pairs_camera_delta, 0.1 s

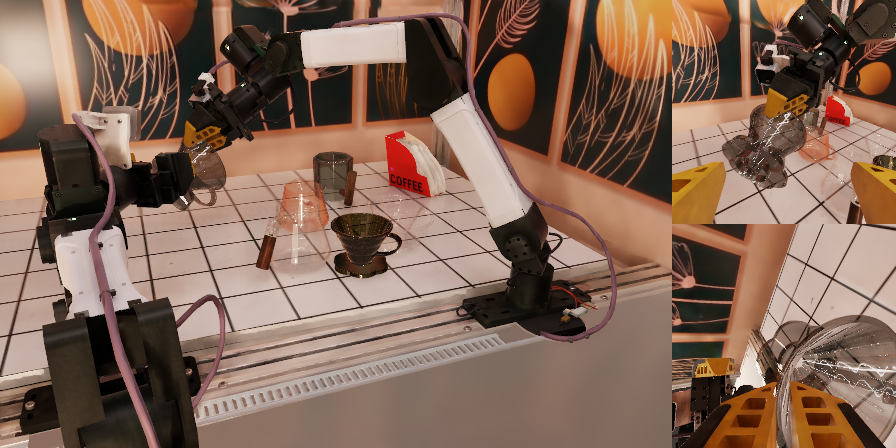R -239 -134 949, -75 64 -17, 30 55 78, 5. L -258 -91 818, 26 -45 85, 96 4 -27, 80. Camera 467, 1 -92 -39

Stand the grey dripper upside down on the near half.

R: position x=-4 y=-78 z=-33 rotation rx=-17.1 ry=-7.0 rz=+10.8 grip=-5 | L: rotation rx=+0.1 ry=-0.1 rz=+0.1 grip=+1
